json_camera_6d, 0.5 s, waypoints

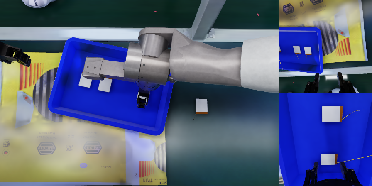R 14 -3 835, -1 21 98, 22 -95 21, 50. L -272 -73 705, 21 21 96, -96 -17 24, 41. Camera 854, 0 -21 -98
{"right": {"position": [0.014, -0.003, 0.835], "rotation": [-0.976, -0.215, 0.039, 0.219, -0.953, 0.209], "gripper": 0.050}, "left": {"position": [-0.272, -0.073, 0.705], "rotation": [-0.213, 0.963, -0.163, -0.955, -0.170, 0.242], "gripper": 0.041}}

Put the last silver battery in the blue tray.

{"right": {"position": [0.131, 0.012, 0.790], "rotation": [-0.998, -0.069, 0.008, 0.069, -0.976, 0.207], "gripper": 0.050}, "left": {"position": [-0.272, -0.073, 0.705], "rotation": [-0.213, 0.963, -0.164, -0.956, -0.170, 0.241], "gripper": 0.040}}
